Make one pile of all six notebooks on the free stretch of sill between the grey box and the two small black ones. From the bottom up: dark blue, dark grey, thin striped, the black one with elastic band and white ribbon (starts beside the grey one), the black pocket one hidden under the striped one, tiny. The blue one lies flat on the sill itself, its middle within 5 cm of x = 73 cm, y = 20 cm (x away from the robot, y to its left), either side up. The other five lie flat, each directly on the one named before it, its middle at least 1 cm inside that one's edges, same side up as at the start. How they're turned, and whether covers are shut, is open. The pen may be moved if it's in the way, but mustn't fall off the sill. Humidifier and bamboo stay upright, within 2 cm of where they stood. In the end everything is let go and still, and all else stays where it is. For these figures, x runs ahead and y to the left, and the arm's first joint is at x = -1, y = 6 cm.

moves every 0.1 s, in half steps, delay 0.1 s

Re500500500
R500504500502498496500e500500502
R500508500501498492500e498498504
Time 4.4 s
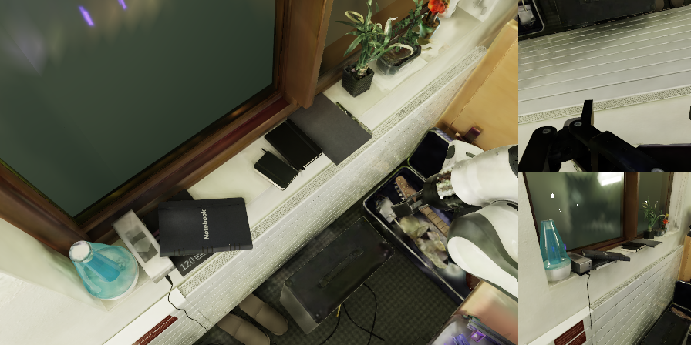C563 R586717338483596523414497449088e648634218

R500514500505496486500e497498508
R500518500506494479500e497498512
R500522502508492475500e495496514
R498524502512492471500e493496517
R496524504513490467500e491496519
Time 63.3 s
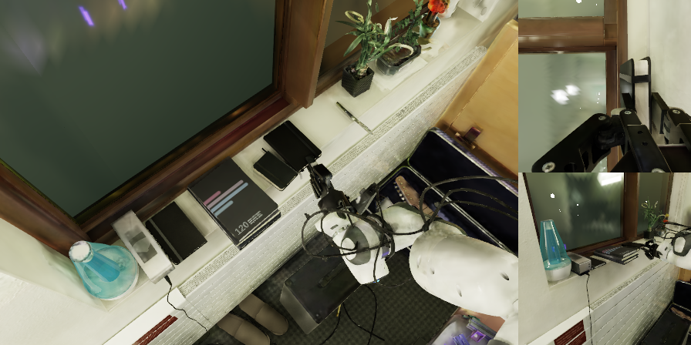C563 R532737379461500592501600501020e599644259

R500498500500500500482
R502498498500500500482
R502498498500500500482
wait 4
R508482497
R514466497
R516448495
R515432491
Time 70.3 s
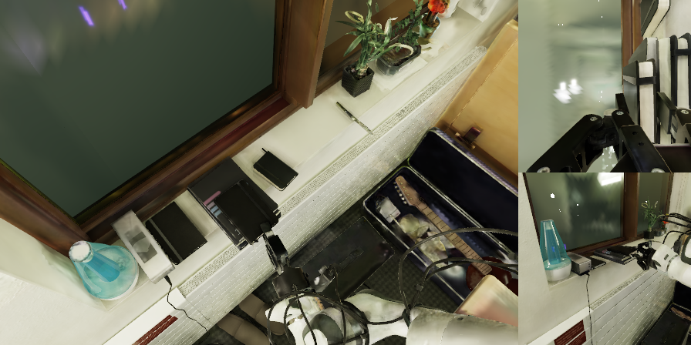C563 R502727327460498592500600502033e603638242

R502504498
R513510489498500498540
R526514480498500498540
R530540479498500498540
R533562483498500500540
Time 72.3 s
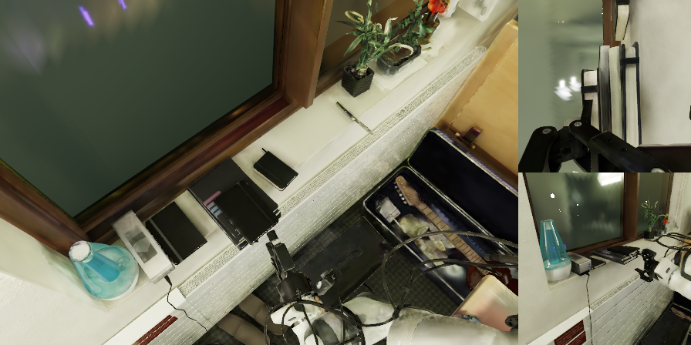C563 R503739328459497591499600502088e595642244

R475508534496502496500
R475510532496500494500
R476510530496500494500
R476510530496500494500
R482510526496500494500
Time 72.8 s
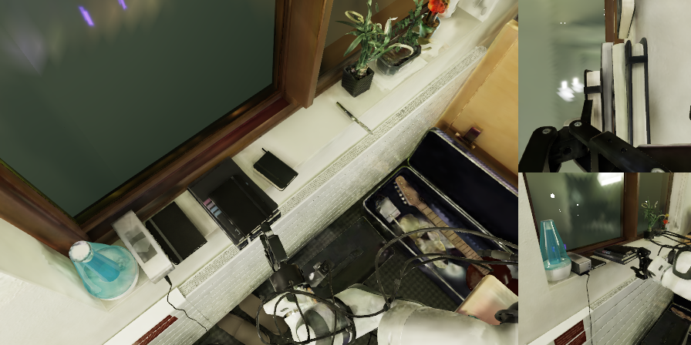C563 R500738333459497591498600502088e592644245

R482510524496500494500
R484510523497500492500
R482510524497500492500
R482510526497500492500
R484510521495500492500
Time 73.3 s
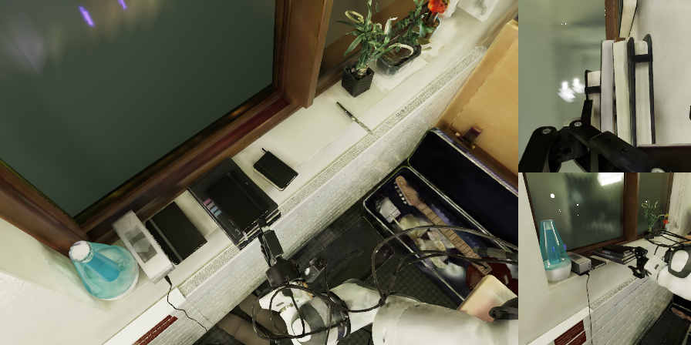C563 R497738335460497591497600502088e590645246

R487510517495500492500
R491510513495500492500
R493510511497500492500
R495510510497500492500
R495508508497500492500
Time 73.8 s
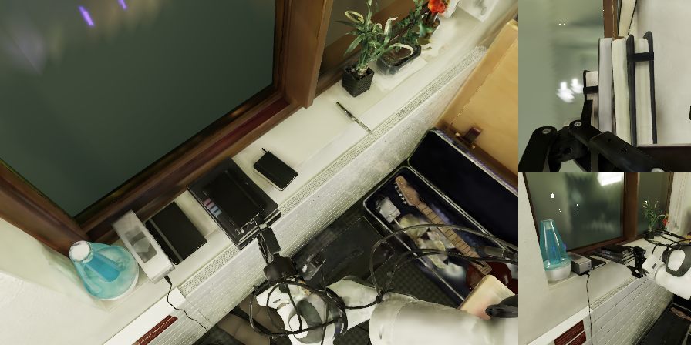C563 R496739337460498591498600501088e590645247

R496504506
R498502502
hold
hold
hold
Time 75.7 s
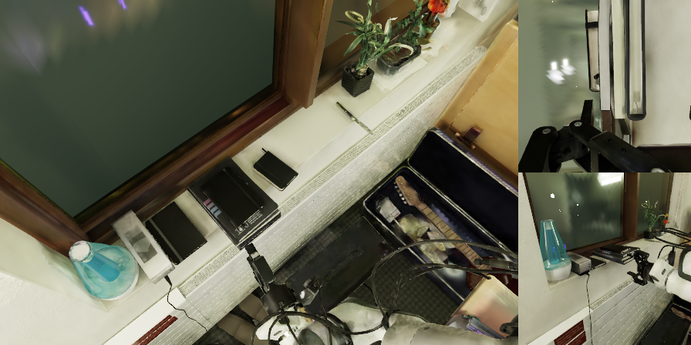C563 R490738316449502586501600499088e594642242

R426486450504482502500
R441492461504486502500
R433498469502488500500
R432504475502488500500
R428504478500488500500
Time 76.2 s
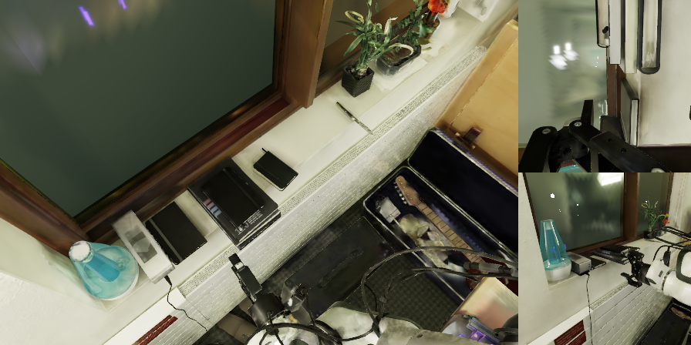C563 R480736311443500582501600500088e592643241

R432504479500488500500
R442504483500490500500
R453504486502492500500
R459502487502492500500
R465504487502494500500
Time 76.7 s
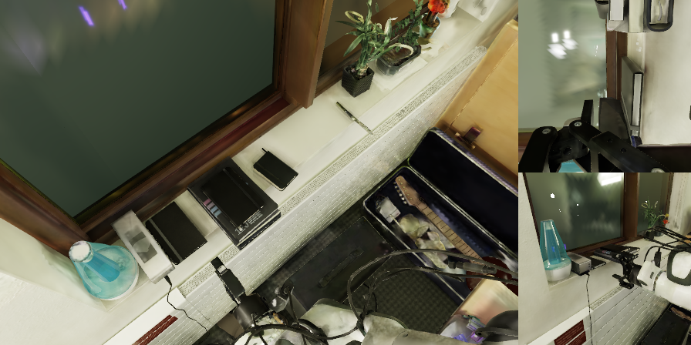C563 R470736308438500578501600500088e587646241

R469502488
R471502488500494500500
R471502488
R473502488
R479502490
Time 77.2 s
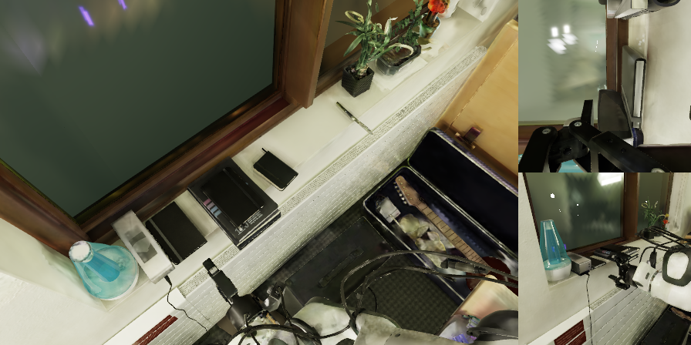C563 R466736308436500577501600501088e585647242

R485502489
R489504491
R491502491
R493502491
R493502491
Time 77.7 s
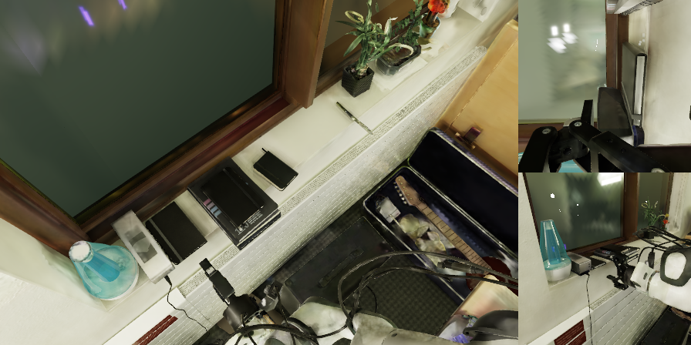C563 R464736308436500577501600501088e585648242

R495502492
R498502494
R498500498
hold
hold
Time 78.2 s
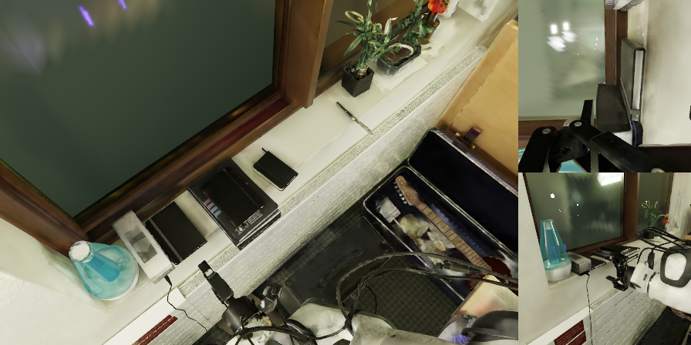C563 R464736306435500576501600501088e584649242

hold
R491504513
R482508524
R469512541500500502500
R460514553
R458512556
R460510551
R471508536496500502460
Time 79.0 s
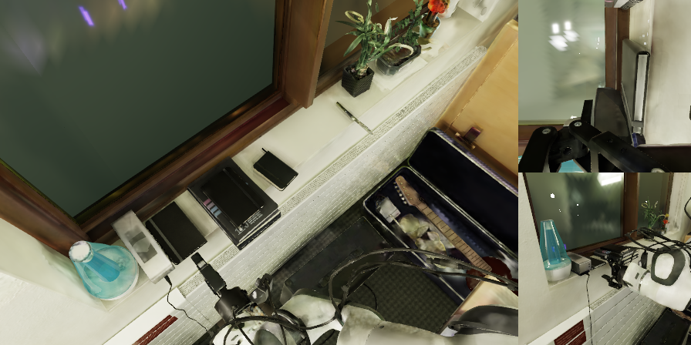C563 R459737313435499576501600502088e581652244

R482506522496500502460
R491504511496498500460
R496502506498498500460
R500502506498500500460
R502502506498500502460
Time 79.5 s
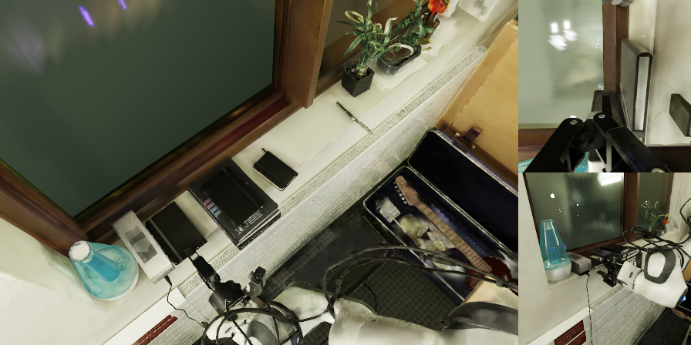C563 R455738315435500576501600501049e578654245

R502502506498500502460
R500502504498500502460
R500500502498500502469
R500496502498500502478
R504498500498500502486
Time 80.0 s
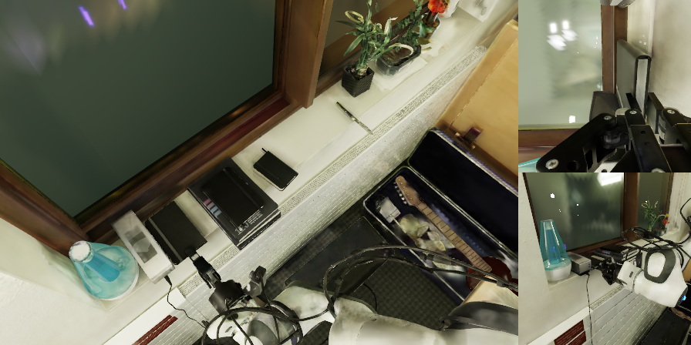C563 R456738316435500576501600500014e579654245

R504498500500500502486
R504498500500500502486
R504496500
R504496500
R504496500
R504496500
R512482501
R520466500
R522448498
R524430496
R522440494
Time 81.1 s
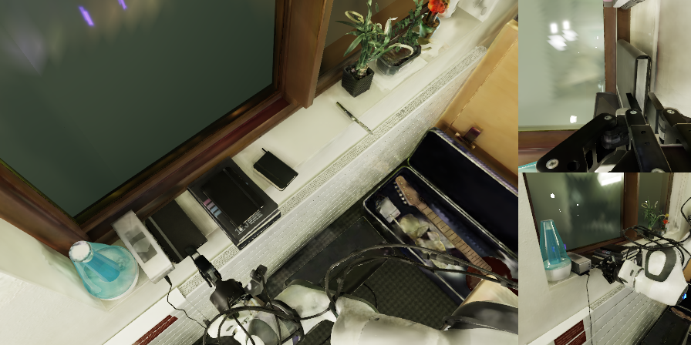C563 R456735316435499576499600500014e580652245

R519458492
R519476490
R515488491
R513492493
R509492493
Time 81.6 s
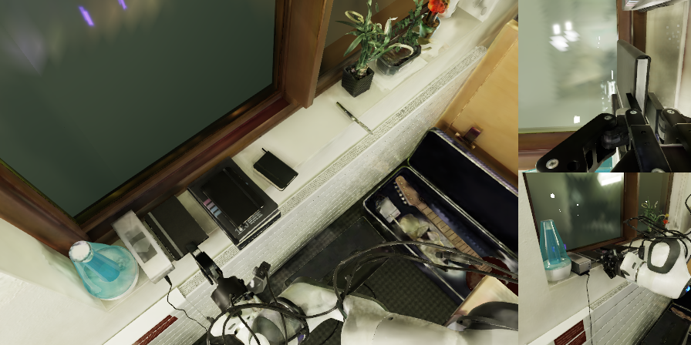C563 R458730316435499576498600500014e583650245

R505490494
R504492496
R502496496
hold
hold
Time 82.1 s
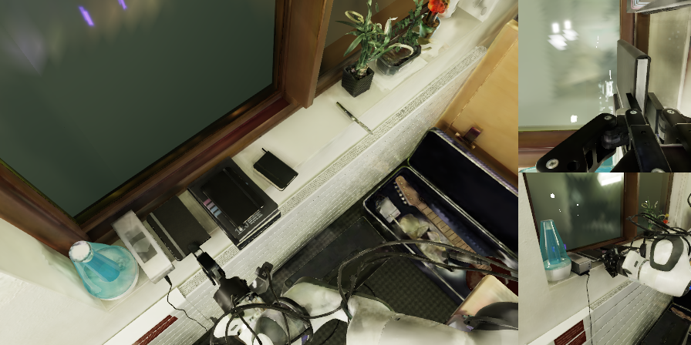C563 R459729315435500576500600501014e585648244

R498504498
R498502500
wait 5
R514492497
R531480489
R555466480
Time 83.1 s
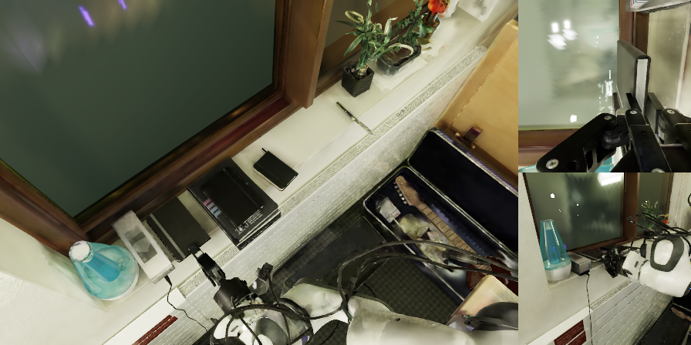C563 R460729315435500576500600500014e587647244

R576450472
R582444467
R594442474
R603444482504502504490
R599450488
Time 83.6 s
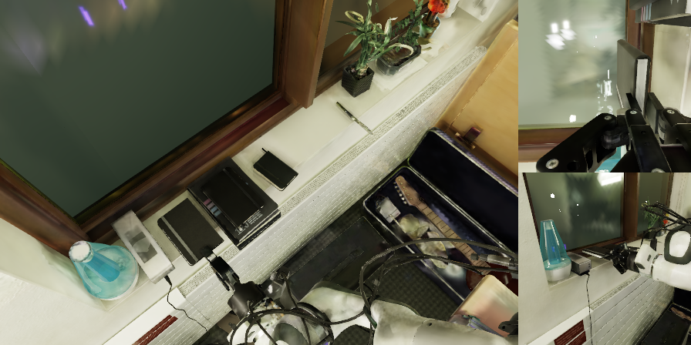C563 R471722311435501576500600499014e596641242

R599464512504502504490
R595474534506500504490
R586480551506498504490
R585484561506498505490
R577488560505498508490
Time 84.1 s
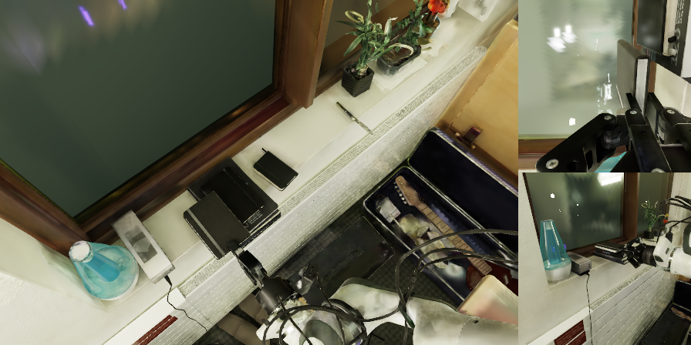C563 R486719317436500577502600502014e607636241

R568488553503496508490
R551488536503496508490
R540492529501496508490
R534494521501496508490
R528498522501496510490
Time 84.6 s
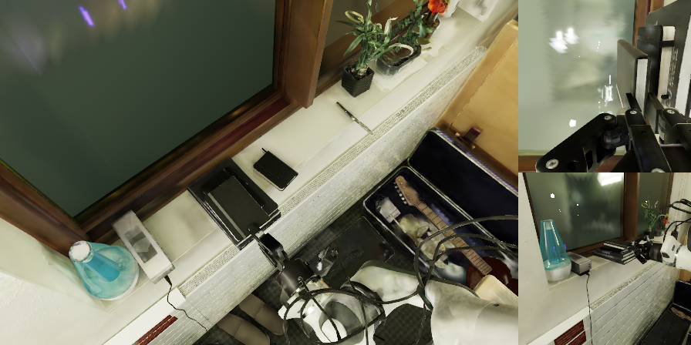C563 R496720325437499577502600503014e611635243

R526498520501496510490
R519494514501496508490
R511498509501496508490
R507500507503496508490
R502504506503494508490
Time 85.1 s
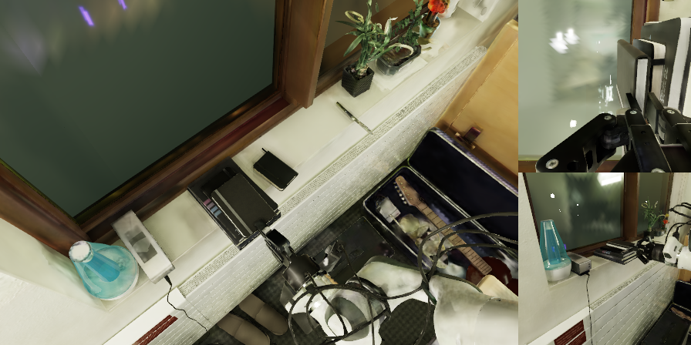C563 R499721327437499577501600503014e612635243

R503510508501496508490
R501512508501496508490
R499508508501496508490
R497504508501496508490
R496500506501496508490
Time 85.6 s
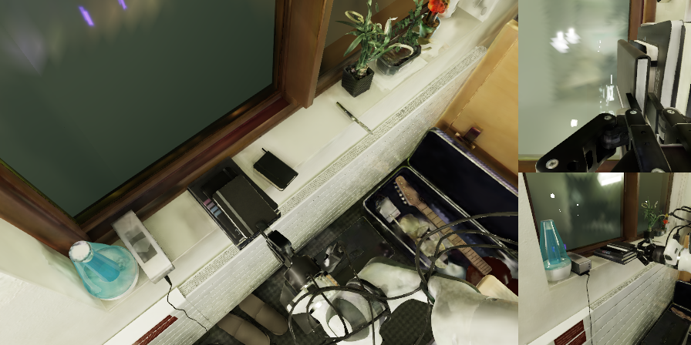C563 R499724327436498577501600503014e611635244

R496496506501496508490
R496496506501496508490
R496496506501496508490
R498498506500496506490
R498500506
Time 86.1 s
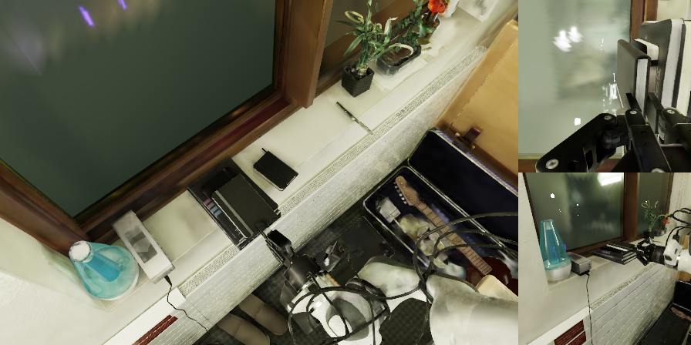C563 R499723328435496576498600503014e610635244

R500500504500500502515
R500500502500500500515
R500498500500500500515
R500500498500500498508
hold
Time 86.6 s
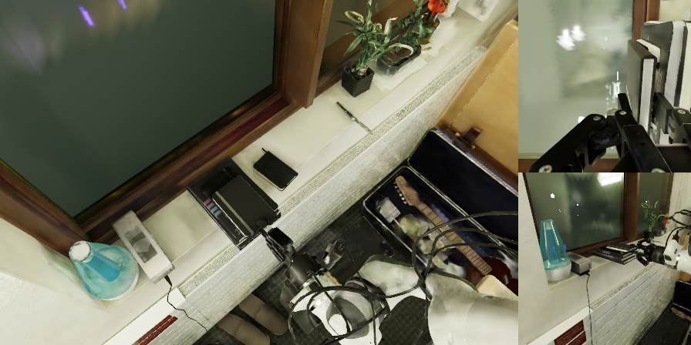C563 R499723328435495576497600504029e610636244

hold
hold
hold
hold
hold
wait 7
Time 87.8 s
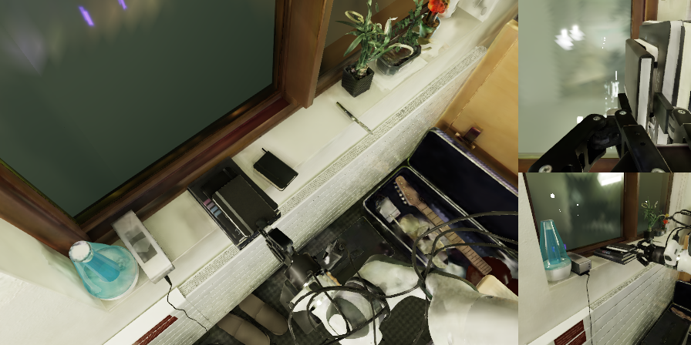C563 R499723328435496576498600503029e610636244

hold
hold
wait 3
R515500489
R530500475498500498500
R558508477496504496500
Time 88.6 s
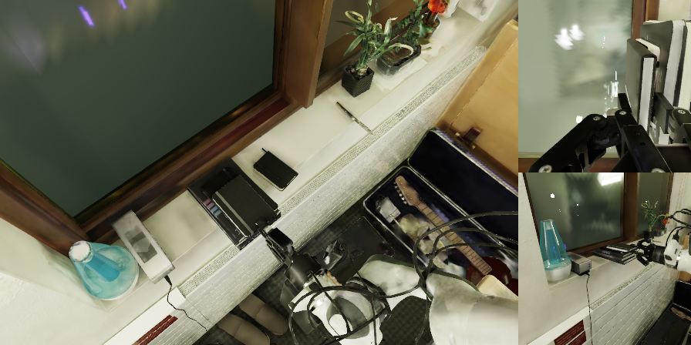C563 R499723327435497576499600503029e611635244

R583514483494506496500
R581512489496508498500
R584520515496510498500
R581526538498514500500
R574530550500514502500
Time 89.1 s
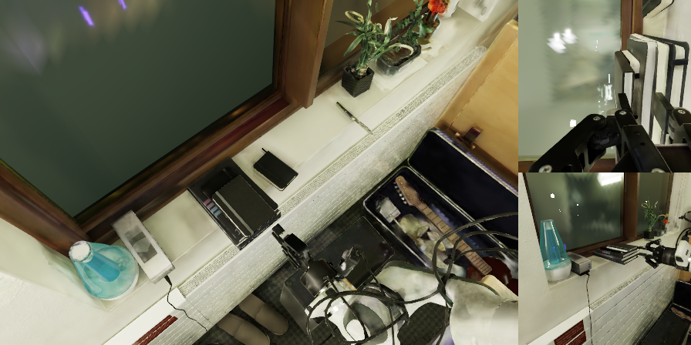C563 R511727327437501578502600500029e617634243

R571534562502514502537
R566534567502514504537
R555536566502512506535
R538530571503510508527
R524524570503506508518
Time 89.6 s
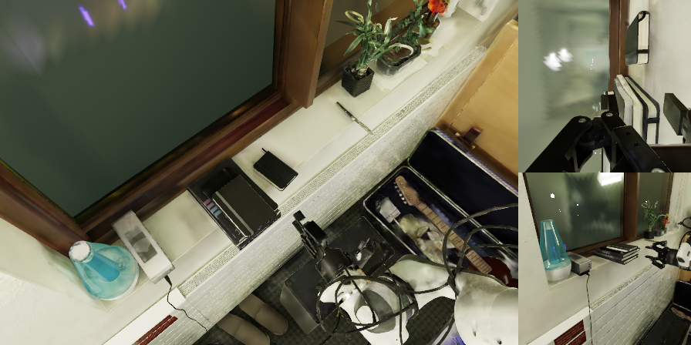C563 R523733337446503584504600499056e616634245

R509518567503504508509
R501512564503502508500
R496510554503502508500
R494508549502502506500
R491508541502500506500
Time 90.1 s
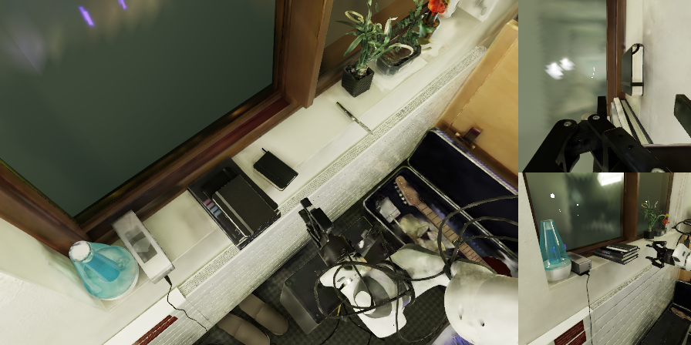C563 R526734345449502586503600500065e613635248

R491506537502500506500
R491508535500498506500
R493508535500498506500
R493508535500498506500
R492508531
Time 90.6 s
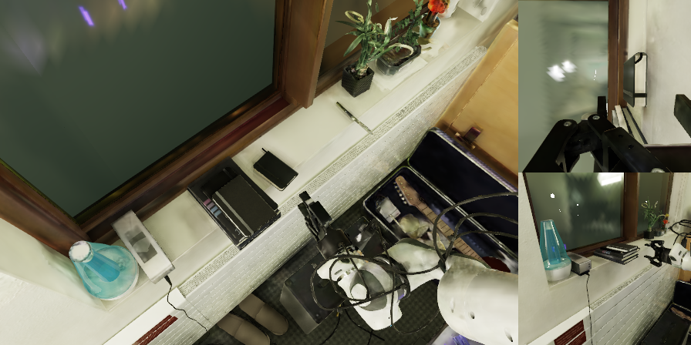C563 R525734350450501586503600501065e610636249

R492508523
R493510517
R493510515
R495508514
R495508514
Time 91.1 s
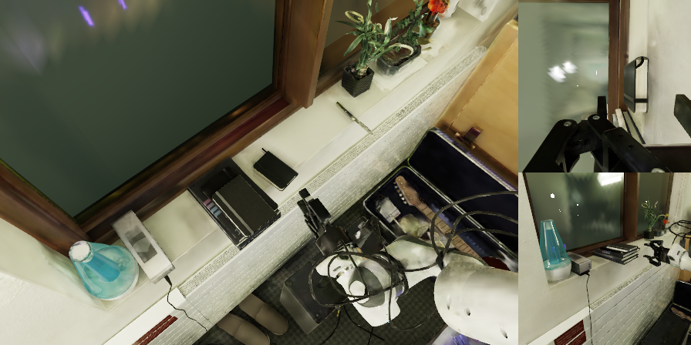C563 R525734352450500586502600501065e609637250

R495508512
R497506508
R496502504
hold
R500496498
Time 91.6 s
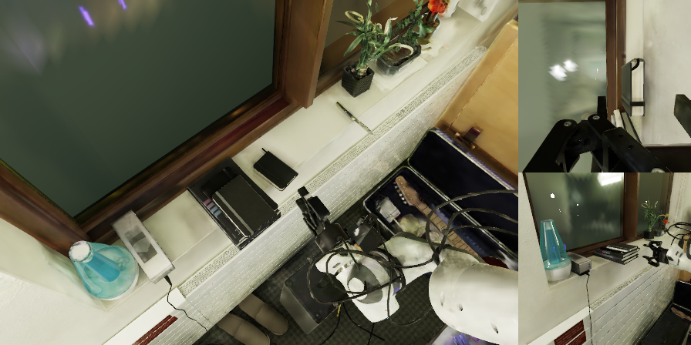C563 R524736353449500586501600500065e607638251

R502494498
R502496498
R502496498
R502498496
R502498496
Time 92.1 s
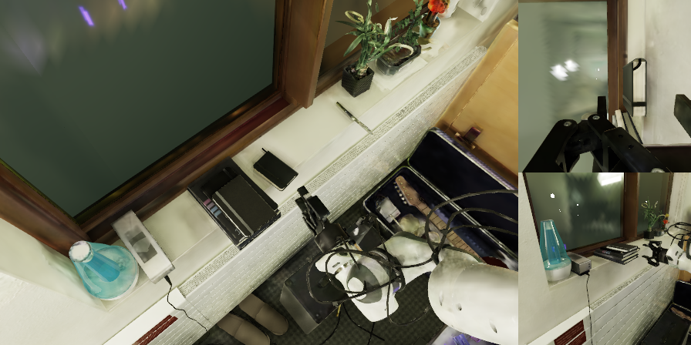C563 R524735354449500586500600501065e606638251

R504500496
R504500496
R495504508
R486508523
R475512540
R466516557
R463516561
R463518561
R469516545
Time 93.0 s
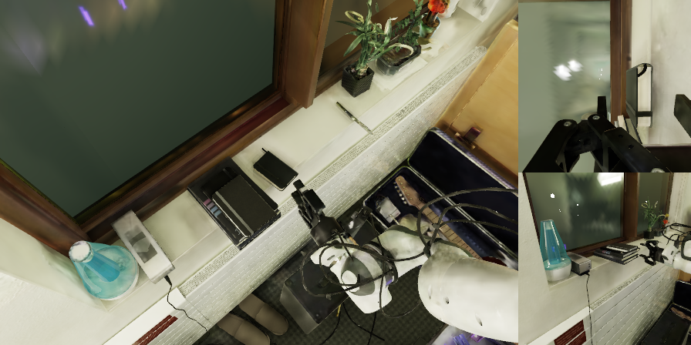C563 R521735360449497586499600503065e602640253

R478516530
R486514519494500496500
R491512513494500496500
R493510511494500498460
R495510510494500498460
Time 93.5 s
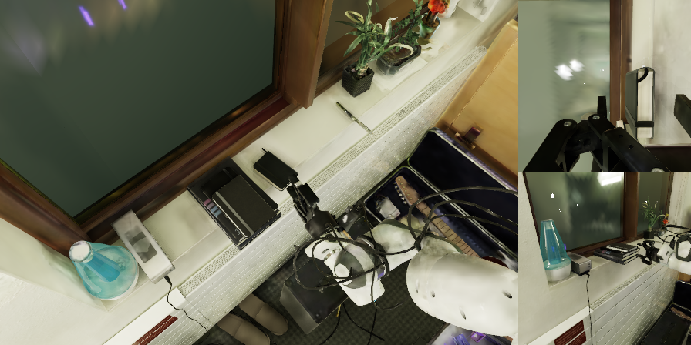C563 R519736363449498586500600503064e599642255

R495508508496500498460
R496506506496500498460
R496504502498500498460
R498502500500500500464
R500500500500500500473
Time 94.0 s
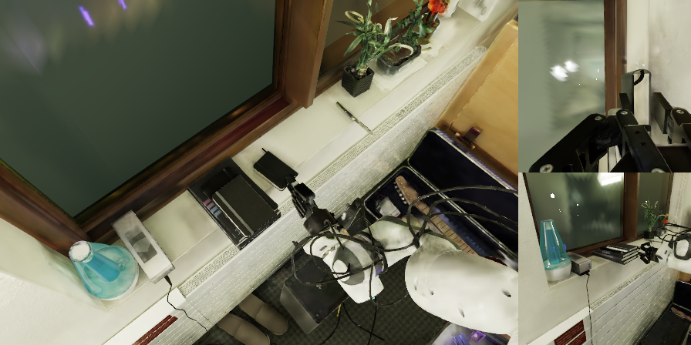C563 R518737364449500586501600500018e599642255

R500500498500500500482
R502500498500500500482
R502500498500500500482
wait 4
R504484496
R505468494
R507450489
R511432487
R511438487
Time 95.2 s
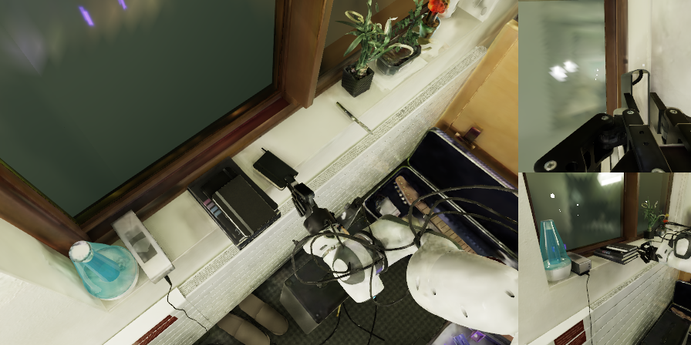C563 R518735364449501586500600499018e600642255

R511452487
R511470487
R511482487
R507486489
R505490494
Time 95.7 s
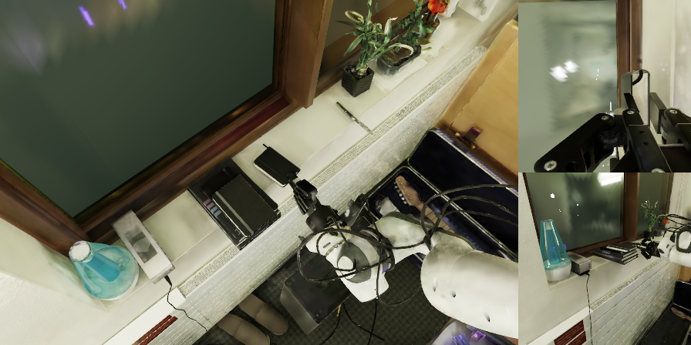C563 R519730363449500586500600500018e605639253

R502492496
R498496498
hold
hold
hold
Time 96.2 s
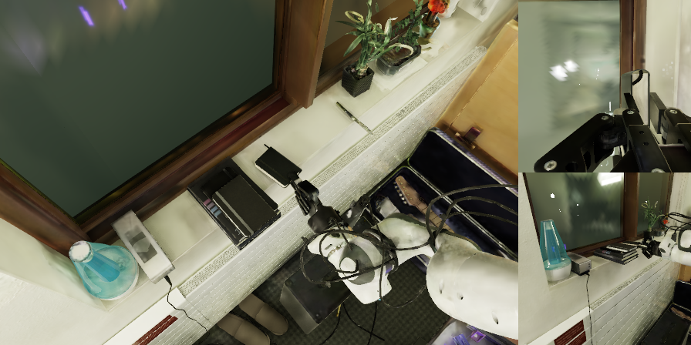C563 R519728362449500586501600500018e606638252

R498502504
R500502504
R498502504
R498502502
R498502502
R498502502
R498502502
R498502502
R499490484
R499476468500502500490
R503452434500506500490
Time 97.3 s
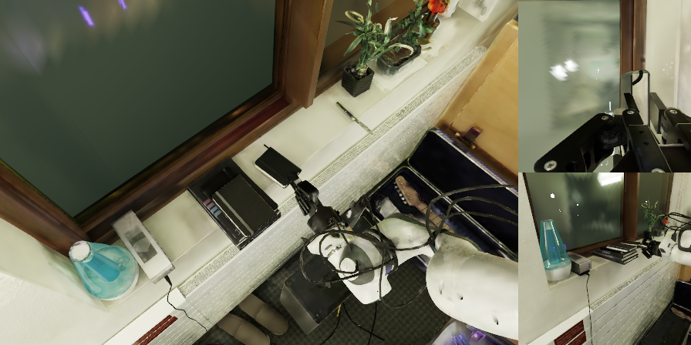C563 R519728361448500586501600501018e608638251

R512428405500508500490
R519412382500510502490
R524402370500510502490
R510422377500510500490
R493444390500512500490
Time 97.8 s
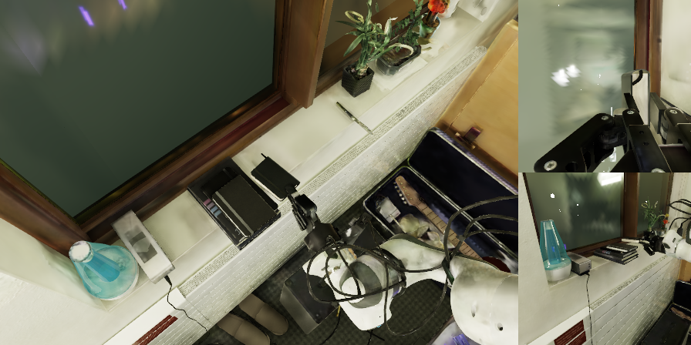C563 R516716344452499588500600501018e617634245

R481466409500512500490
R464484425502514500490
R457496439504514500490
R454502452506514500490
R459504469506512500490
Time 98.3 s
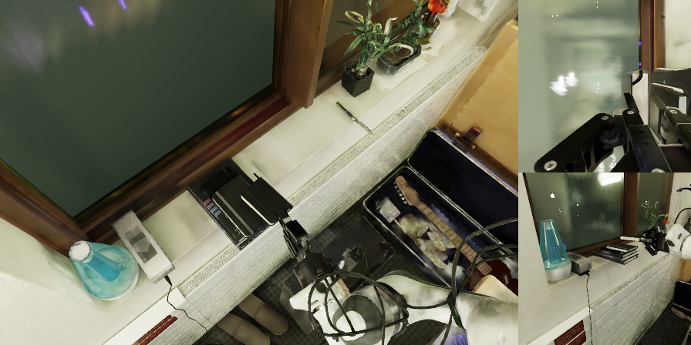C563 R509712328457501590500600499018e621633240

R464512483506512498490
R471518492504510498490
R476520496504510500490
R482518495504508500490
R488516499504508500490
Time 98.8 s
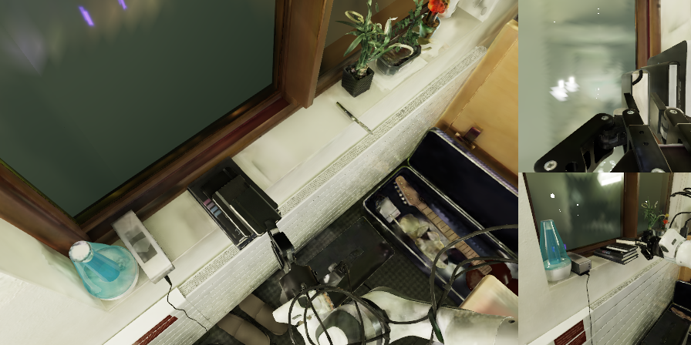C563 R504715325459500591501600500018e615634240

R492516501504506500490
R496516504504506502490
R498516504504506502490
R498516504502506504490
R498510502502506504490
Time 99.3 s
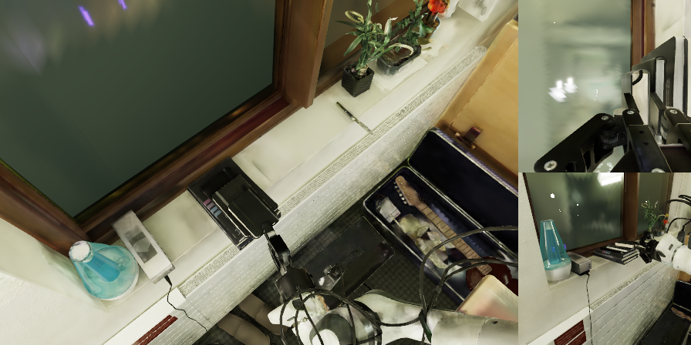C563 R503718325460501592502600500018e611635240

R498504502502506506490
R498500502502506506490
R500498500502506506490
R500498500500504506490
R502498500500504506490
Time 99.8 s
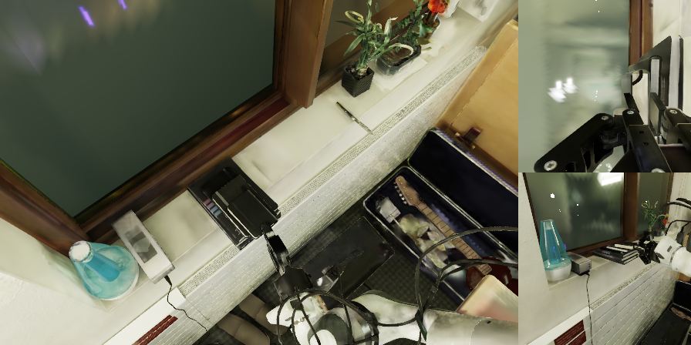C563 R502719325460500592503600501018e609635241

R500500500500504506490
hold
R500502504500502502515
R500502504500500500515
R502500504500500500515
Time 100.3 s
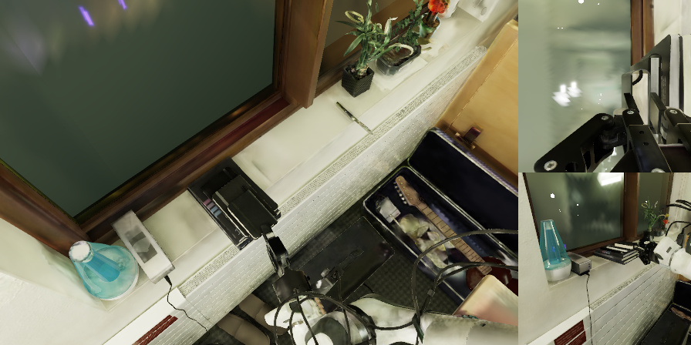C563 R502720324462499592500600501024e608636241

R502500504500500500509
hold
hold
hold
hold
